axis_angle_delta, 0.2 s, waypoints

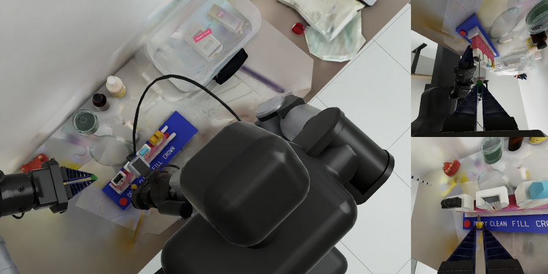R 276 114 53, 54 33 -78, 7 -93 -35, 15. L 344 173 213, -33 -69 -64, 89 -45 2, 11. Camera 55 67 1439, 14 -13 -98, -69 -72 0

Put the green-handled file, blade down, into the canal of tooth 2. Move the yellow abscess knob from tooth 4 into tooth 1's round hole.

right position: 0.0 0.5 0.0; rotation: -0.71 0.34 0.61 0.5; gripper: 0.9
left position: 0.0 -0.2 0.1; rotation: -0.42 0.83 0.36 1.2; gripper: 0.4
